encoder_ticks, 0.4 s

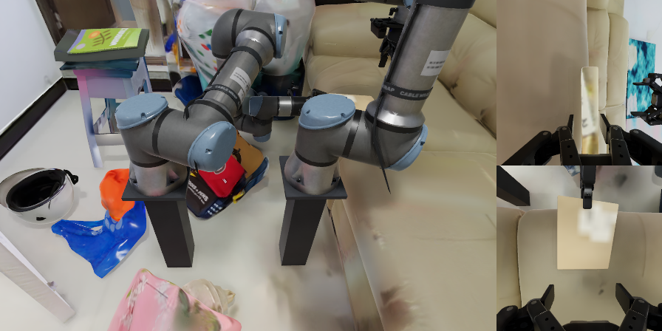R joints -114 -94 -116 -60 90 -115, 376 -524 151, 0 0 -100, 100 1 0, 88. L joints -114 -166 -94 79 24 -90, 389 -374 8, 0 -100 0, 0 0 100, 42. Camera -554 -7 589, 73 -3 -69, -3 -100 2
746,974,733,1364,3072,742,88,754,163,980,2949,2316,1023,42

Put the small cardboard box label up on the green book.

746,974,733,1364,3072,742,88,748,163,985,2943,2321,1023,42
